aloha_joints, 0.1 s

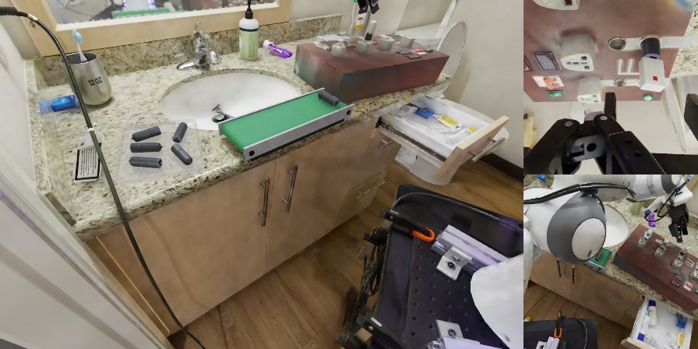R joints -25 46 -31 -69 -22 112 92, 640 431 192, 48 -44 -76, 67 74 0, 55. Camera -309 314 354, 65 30 -70, 45 -89 4
[-0.434, 0.797, -0.533, -1.197, -0.377, 1.957, 1.603, 0.63]

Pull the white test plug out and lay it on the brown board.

[-0.491, 0.904, -0.513, -1.037, -0.322, 1.887, 1.598, 0.63]
